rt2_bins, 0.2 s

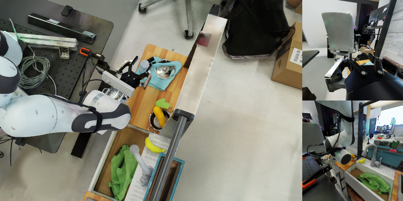R 513 198 146, 19 98 -7, 98 -19 3, 62. Camera 704 -201 1215, -9 23 -97, 93 38 0

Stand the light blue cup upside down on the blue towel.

0 128 128 127 128 128 129 69
